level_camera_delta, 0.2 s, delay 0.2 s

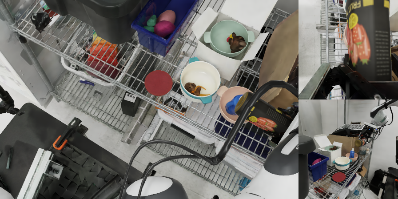R 334 943 319, -39 76 53, 53 -28 80, 67. Camera 1110, 0 93 38, 100 0 0

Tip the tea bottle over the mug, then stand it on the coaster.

R508487505507498500460
